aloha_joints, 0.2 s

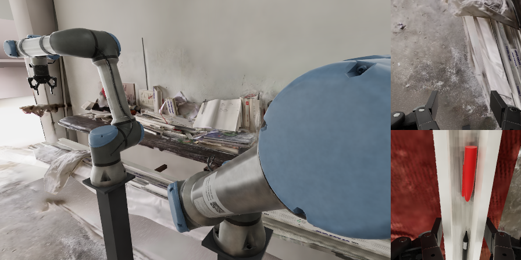R joints -211 -140 -58 -54 100 149, -530 -1009 102, 0 -34 -94, 100 0 0, 50. L joints 7 -104 -77 -74 85 20, 79 980 342, 6 25 -97, 97 -26 0, 64. Camera -496 -484 501, 80 53 -29, 55 -84 0
[0.117, -1.821, -1.352, -1.296, 1.480, 0.356, 0.73, -3.691, -2.449, -1.016, -0.946, 1.744, 2.606, 0.57]

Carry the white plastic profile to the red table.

[0.117, -1.821, -1.352, -1.296, 1.480, 0.356, 0.73, -3.692, -2.413, -0.972, -1.029, 1.742, 2.605, 0.85]
